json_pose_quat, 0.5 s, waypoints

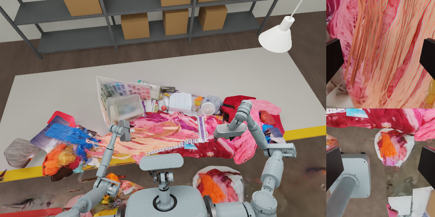R 383 -383 507, 0 0 -100, -1 -100 0, 88. L 601 206 200, 23 -30 -93, -97 -5 -22, 88. Camera 52 -6 1564, 48 -3 -88, -9 -100 -2
{"right": {"position": [0.383, -0.383, 0.507], "rotation": [0.001, 1.000, -0.004, -0.001], "gripper": 0.088}, "left": {"position": [0.601, 0.206, 0.200], "rotation": [0.026, 0.699, -0.689, 0.190], "gripper": 0.088}}

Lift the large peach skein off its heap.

{"left": {"position": [0.612, 0.192, 0.146], "rotation": [0.017, 0.698, -0.689, 0.194]}}
